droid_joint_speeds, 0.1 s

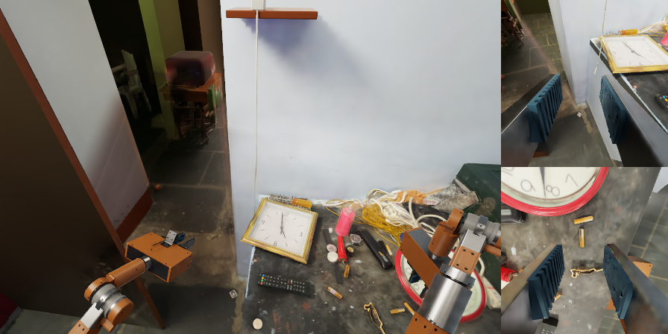R joints 123 -94 -61 -104 -34 122 36, 392 -470 172, 2 -18 -98, -99 -16 1, 33. L joints -84 -82 122 -119 4 48 -9, 530 209 188, 79 -40 -47, -46 -89 0, 33. Torso joints 290. Base. Camera 55 2 833, 80 0 -60, 0 -100 0

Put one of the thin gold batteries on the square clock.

[0.00, 0.00, 0.00, 0.00, 0.00, 0.00, 0.00, 0.63, 0.00, 0.00, 0.00, 0.00, 0.00, 0.00, 0.00, 0.64, -0.072, 0.000, 0.000, 0.00]
